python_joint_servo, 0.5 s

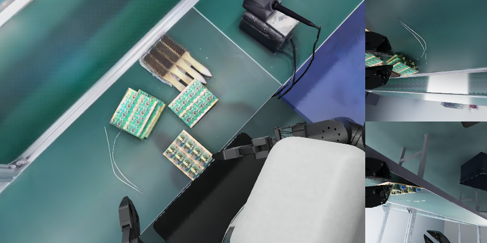R joints 44 -22 3 -113 107 -35 -18, 197 -63 24, 54 75 -37, 12 36 92, 7. L joints 50 12 22 -132 118 36 24, 281 197 129, 73 -46 -50, 50 -15 86, 15. Camera 223 52 1030, 12 -12 -99, -71 -70 0
right.servo_j([0.761, -0.383, 0.047, -1.968, 1.862, -0.613, -0.308])
right.gripper.move(0.007)
left.servo_j([0.881, 0.205, 0.388, -2.298, 2.056, 0.635, 0.423])
left.gripper.move(0.015)

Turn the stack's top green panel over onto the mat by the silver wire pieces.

right.servo_j([0.762, -0.385, 0.011, -2.043, 1.665, -0.702, 0.017])
right.gripper.move(0.013)
left.servo_j([0.870, 0.221, 0.277, -2.327, 2.032, 0.479, 0.441])
left.gripper.move(0.014)
